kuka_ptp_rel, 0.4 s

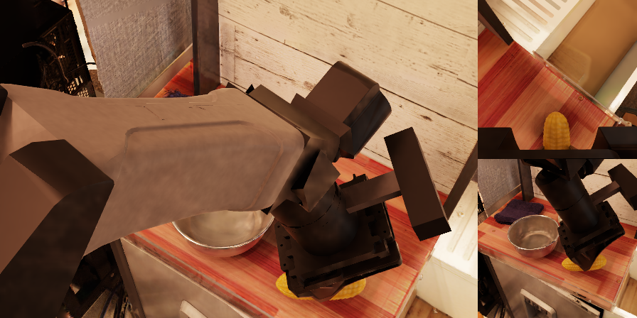R joints -9 95 55 -31 20 38, 306 -80 34, 25 -39 -89, -78 -63 6, 26. Camera 43 -160 608, 49 32 -81, 55 -83 0

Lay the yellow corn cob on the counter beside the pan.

PTP_REL {A1 0.01, A2 0.58, A3 -1.75, A4 2.59, A5 -0.01, A6 -0.26}
GRIP(0.0)
